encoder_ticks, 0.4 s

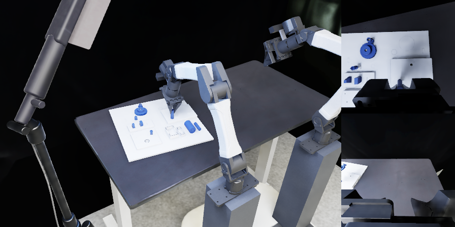R joints 0 72 73 -41 -1 -1, 339 -251 235, 77 0 -64, 1 -100 0, 74. L joints -3 121 99 -45 3 7, 461 222 61, 39 -8 -92, -19 -98 0, 13. Camera -520 848 886, 69 -43 -58, -53 -85 0
2045,2864,2874,1583,2042,2040,74,2015,3426,3178,1535,2085,2131,13

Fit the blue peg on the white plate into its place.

2045,2864,2874,1583,2042,2040,74,2069,3372,3225,1418,2101,2185,0
